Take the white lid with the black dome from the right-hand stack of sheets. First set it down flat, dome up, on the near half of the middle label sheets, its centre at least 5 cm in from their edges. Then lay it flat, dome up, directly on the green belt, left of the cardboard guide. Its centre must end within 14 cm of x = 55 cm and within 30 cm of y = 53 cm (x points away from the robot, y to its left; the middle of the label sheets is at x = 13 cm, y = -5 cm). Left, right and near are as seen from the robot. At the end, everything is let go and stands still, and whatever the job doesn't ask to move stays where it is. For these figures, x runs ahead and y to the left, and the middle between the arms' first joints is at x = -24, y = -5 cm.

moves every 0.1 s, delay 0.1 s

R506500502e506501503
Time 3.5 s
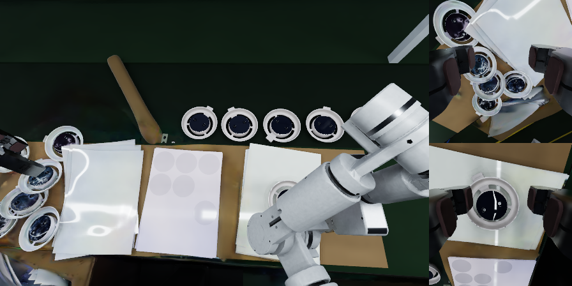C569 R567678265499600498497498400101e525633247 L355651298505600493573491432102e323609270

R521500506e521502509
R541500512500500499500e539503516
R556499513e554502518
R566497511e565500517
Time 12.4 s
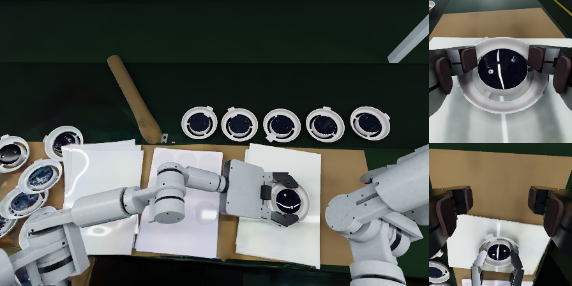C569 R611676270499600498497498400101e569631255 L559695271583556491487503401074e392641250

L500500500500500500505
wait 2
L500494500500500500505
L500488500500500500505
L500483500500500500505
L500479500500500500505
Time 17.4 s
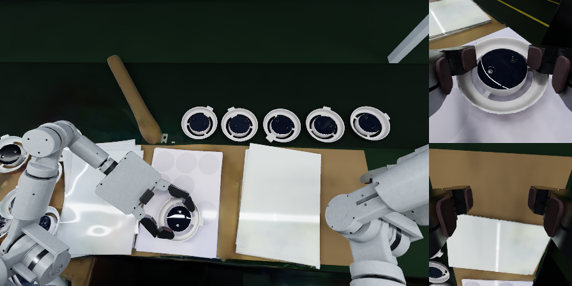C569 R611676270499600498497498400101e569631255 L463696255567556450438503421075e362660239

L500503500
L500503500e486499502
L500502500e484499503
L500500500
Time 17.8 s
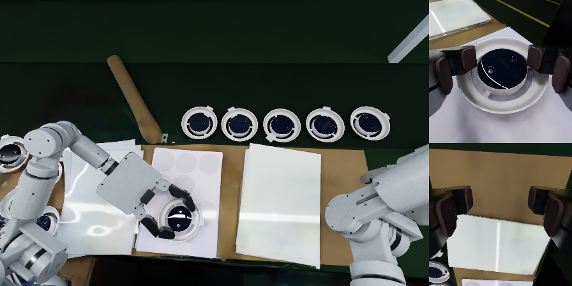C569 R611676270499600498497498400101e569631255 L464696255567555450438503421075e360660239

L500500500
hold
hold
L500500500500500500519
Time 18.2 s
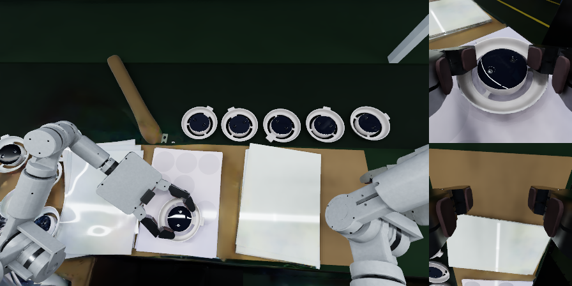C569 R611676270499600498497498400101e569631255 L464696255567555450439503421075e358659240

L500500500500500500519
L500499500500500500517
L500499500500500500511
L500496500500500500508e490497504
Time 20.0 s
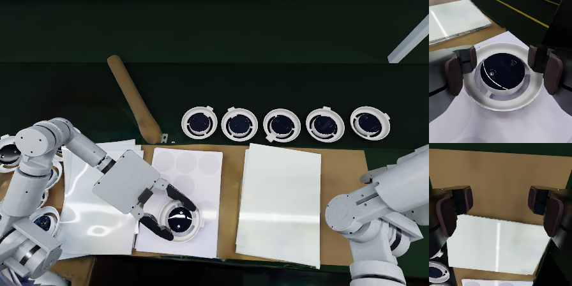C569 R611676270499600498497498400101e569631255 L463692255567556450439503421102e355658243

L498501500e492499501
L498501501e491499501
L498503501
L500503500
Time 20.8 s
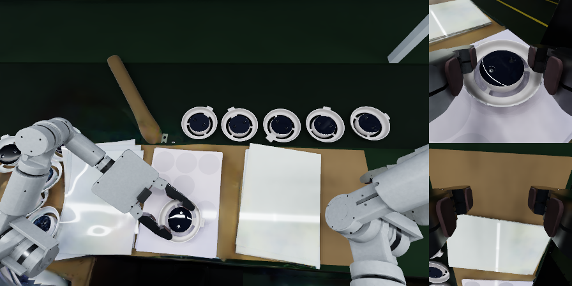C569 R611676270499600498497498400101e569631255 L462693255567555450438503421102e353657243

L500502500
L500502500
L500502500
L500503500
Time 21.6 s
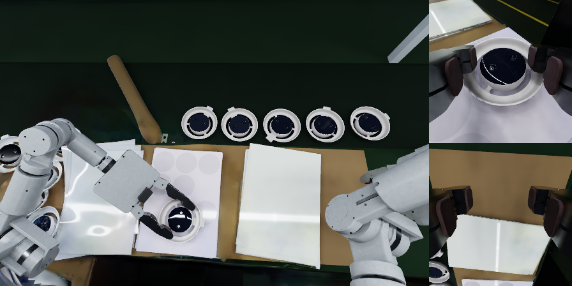C569 R611676270499600498497498400101e569631255 L462695256567556450438503421102e353657243

L500503500
L498503500
L500500500
L500500500
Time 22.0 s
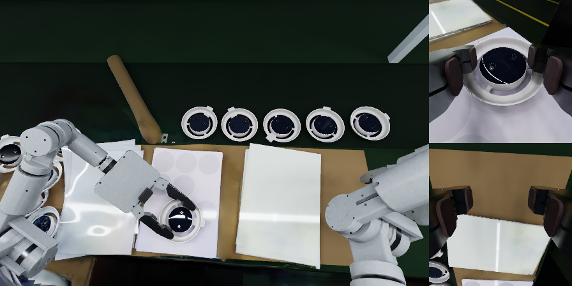C569 R611676270499600498497498400101e569631255 L463695256567555450438504421101e352657243

L500500500
L500499500
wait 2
L500500499
L500501499500500500494
L499502500500500500494
hold
L500502499500500500495
L500502499
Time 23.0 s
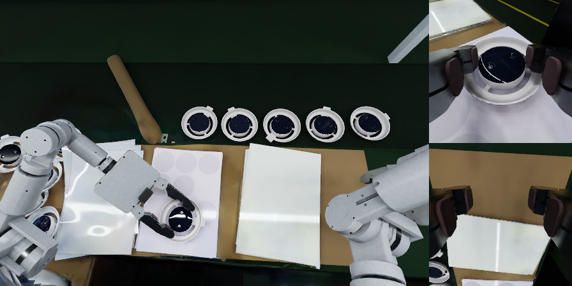C569 R611676270499600498497498400101e569631255 L463696256567555450438503421094e352657243

L500501500500500500505
L500501500500500500495
L500501499500500500492
L500501500500500500496
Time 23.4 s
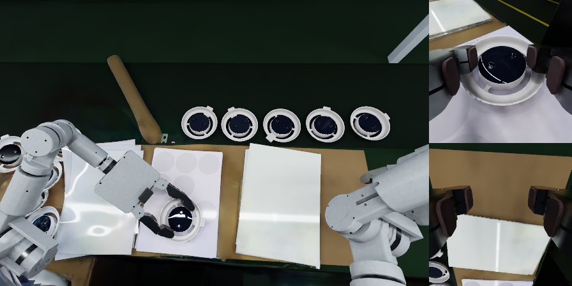C569 R611676270499600498497498400101e569631255 L463696256567555450439503421084e352658243

hold
hold
hold
hold
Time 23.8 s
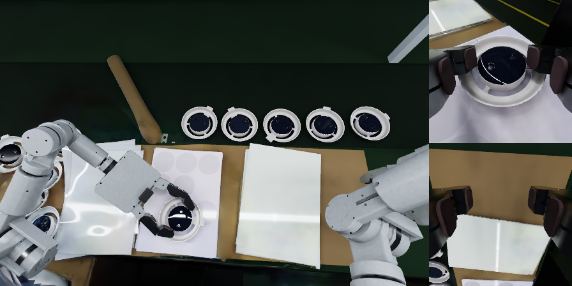C569 R611676270499600498497498400101e569631255 L463696256567555450439503421080e352657243

L500500499500500500505
L500494499500500500505
L500489500500501500505
L500479500500500500505
L500471500501500500505
L500472500501500499505
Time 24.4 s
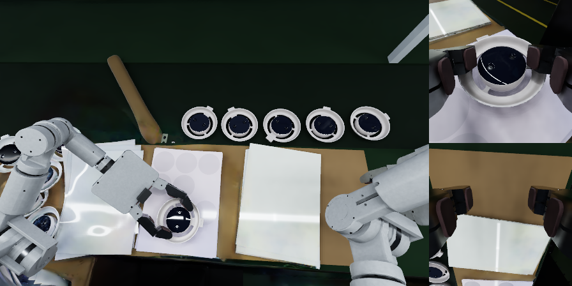C569 R611676270499600498497498400101e569631255 L462692255566556450439502421079e352657244

L501474501500500499505
L500486501500500500505
L500496501500500500505
L500499500500500500505
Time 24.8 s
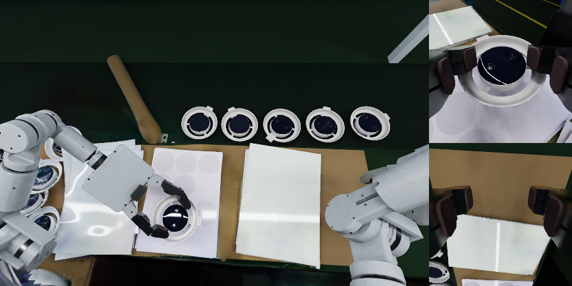C569 R611676270499600498497498400101e569631255 L461683256566556450439503421079e352654247

L500500500500500500505
L500500500500500500505
L500500506501499500505e500500500
L499499523502495500505e500499501
L496498547503489500505e499497503
L491497569504484499505e498496504
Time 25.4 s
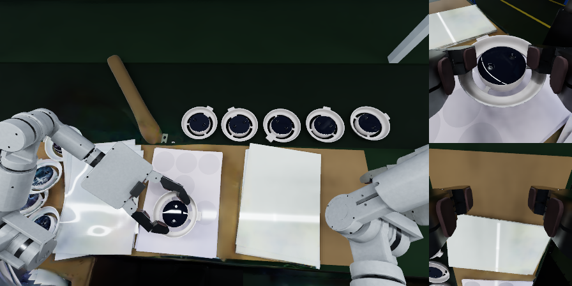C569 R611676270499600498497498400101e569631255 L461683262569557455443504418079e352654247

L483495587505480499505e498494505
L471493601505477499505e499492507
L458491611506474499505e499491508
L444491614505472499505e499491508
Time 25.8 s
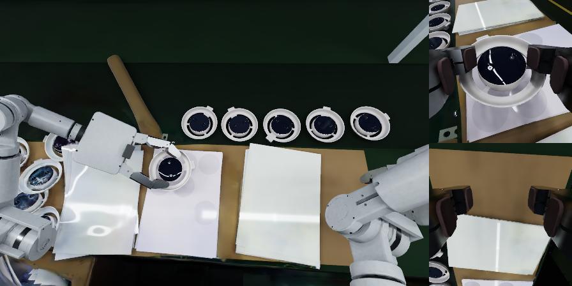C569 R611676270499600498497498400101e569631255 L453681302580558483472511405079e352651249

L429491612504471498505e500490508
L417493605504470498506e501490508
L407496594503470498506e502491507
L401501580501471498506e502489508
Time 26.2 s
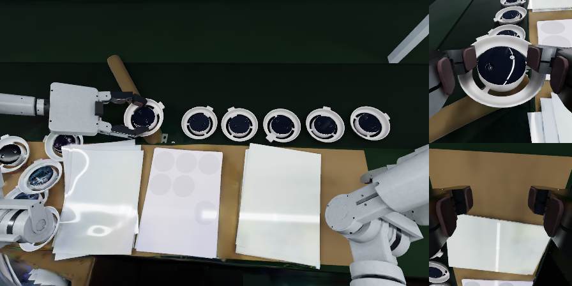C569 R611676270499600498497498400101e569631255 L422679351579556523516518403079e352647253

L402506564499472497506e503488509
L404512549498474496506e504489508
L413518534497477496506e504489508
L424522522496480497506e504490507
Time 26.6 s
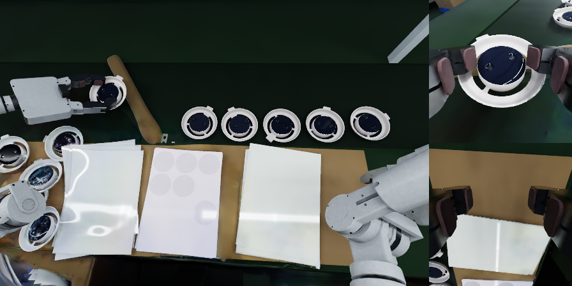C569 R611676270499600498497498400101e569631255 L381683378566554553554515417078e353643256

L437523513496483496506e505490507
L448524506496485496506e506491506
L462522502496488496506e506493505
L472520499497491497506e505494504
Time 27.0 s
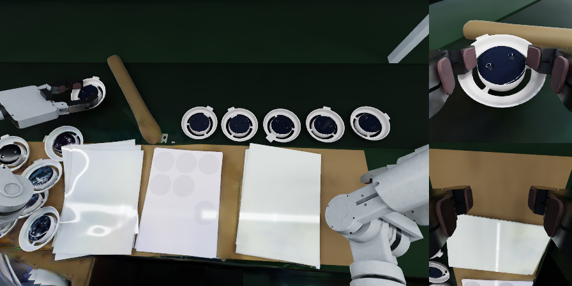C569 R611676270499600498497498400101e569631255 L355694384553555564574507433078e355639259

L482515498498494498506e504496503
L490508498498496499506e502498501
L497503499499499499506e501499501
L500500500500500500506
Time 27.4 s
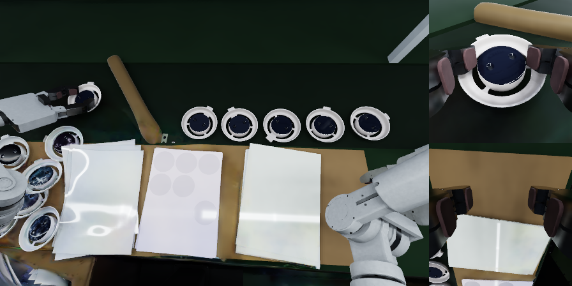C569 R611676270499600498497498400101e569631255 L348700384550556566579503439078e356637260

L499499501500500500506
L500499501500500500506
L499499500500499500506
L500500500500500500506
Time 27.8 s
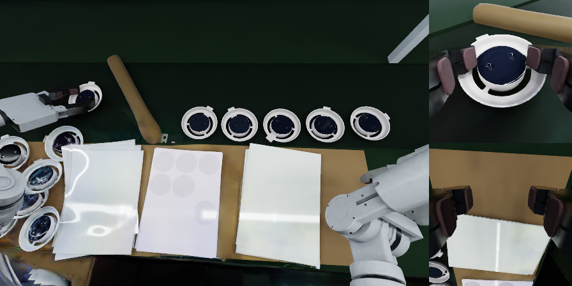C569 R611676270499600498497498400101e569631255 L349700384550556566579502438078e356637260

L500500500500500500506
L500500500500500500506
L500500500500500500506
L500501500500500500506
L500502500500500500506
L500502500500500500506
L500503500500500500506
L500503500500500500506
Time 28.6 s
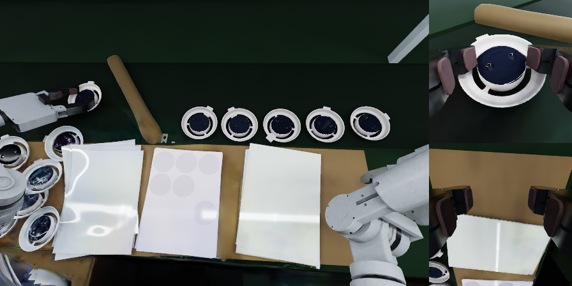C569 R611676270499600498497498400101e569631255 L348700384550556566579503439078e357637260

L500502500500500500506
L500503500500500500506
L500503500500500500506
L500502500500500500506
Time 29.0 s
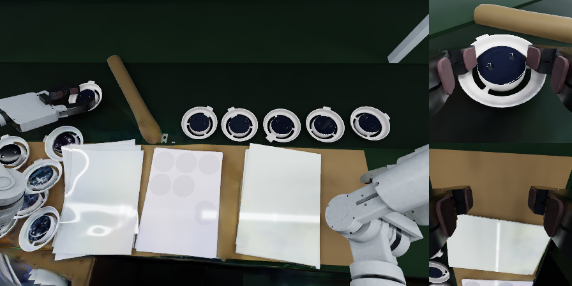C569 R611676270499600498497498400101e569631255 L349700385550556566579503439078e357637260

L500502500500500500506
L500503500500500500506
L500503500500500500506
L500502500500500500506
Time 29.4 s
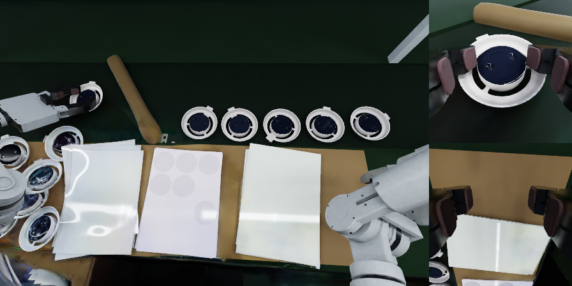C569 R611676270499600498497498400101e569631255 L349701385550556566579502439078e357637260

L500502500500500500506
L500503500500500500506
L500502500501500500506
L500500500500500500506
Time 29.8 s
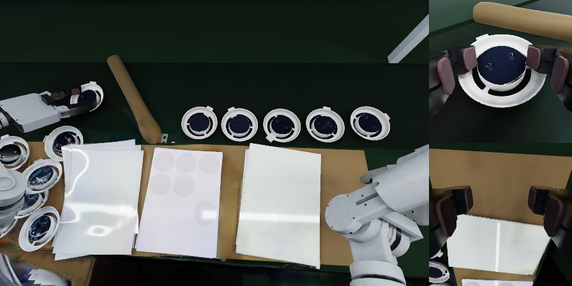C569 R611676270499600498497498400101e569631255 L349702385550555567579503439078e357637260

L500500500500500500506
L500500500501500500506
L500500500500500500506
L500500500500500500506
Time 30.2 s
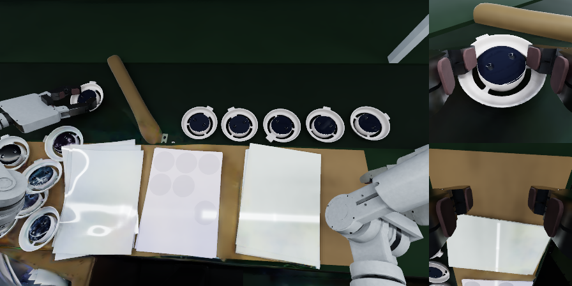C569 R611676270499600498497498400101e569631255 L349702385550555567579503439078e357637259

L500500500500500500521
L500500500500500500521
L500499500500500500517
L500499500500500500511
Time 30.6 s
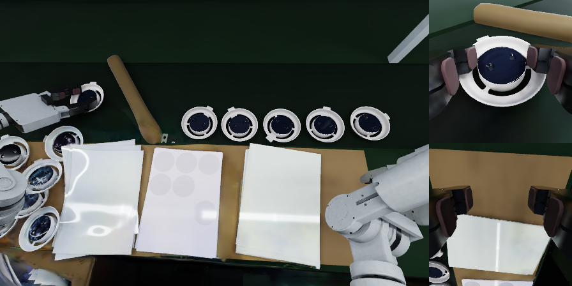C569 R611676270499600498497498400101e569631255 L349701385550555567579503439090e357637259

L500495500500500500507
L500492500500500500505
L500484500
L500478500
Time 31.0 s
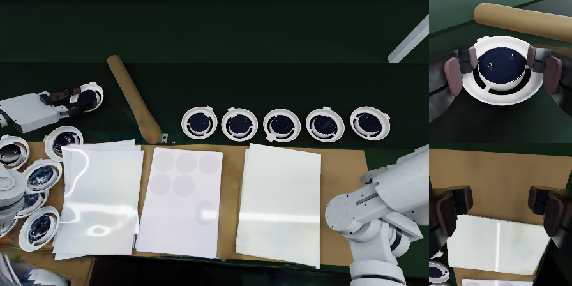C569 R611676270499600498497498400101e569631255 L348701384549556567579502439100e357637260

L497472497
L494468493
L491471490
L490475489
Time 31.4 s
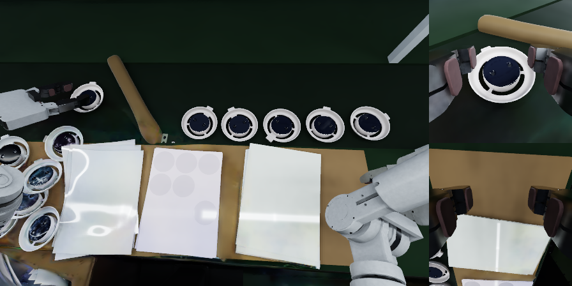C569 R611676270499600498497498400101e569631255 L346689382550556567579502439101e358634262

L490476487
L489477487
L493488493
L498497499
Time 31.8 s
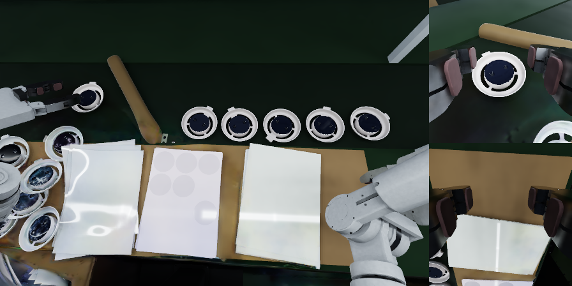C569 R611676270499600498497498400101e569631255 L344680377550555566579502438101e358632263

hold
hold
hold
hold
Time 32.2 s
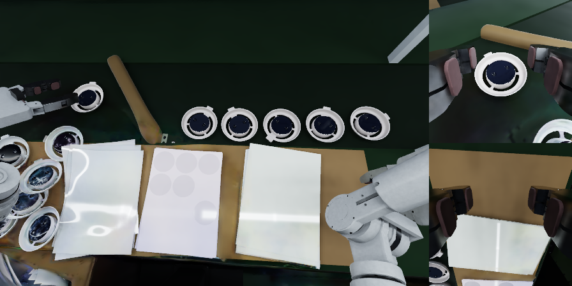C569 R611676270499600498497498400101e569631255 L343679377550555567579503439101e357632263

hold
hold
hold
hold
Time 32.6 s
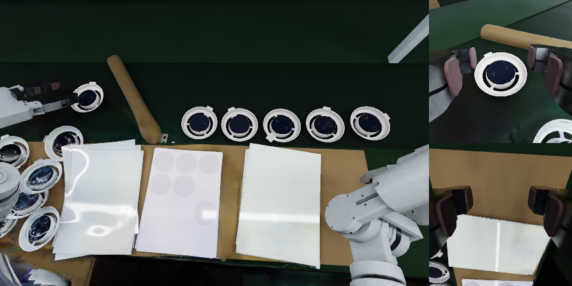C569 R611676270499600498497498400101e569631255 L343679377550555567579503439101e357632263

hold
hold
hold
hold
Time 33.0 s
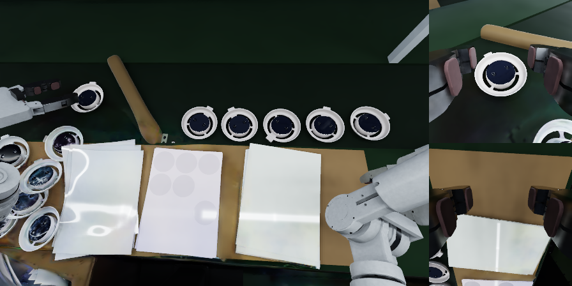C569 R611676270499600498497498400101e569631255 L343679377550555567579503439101e357632263

done
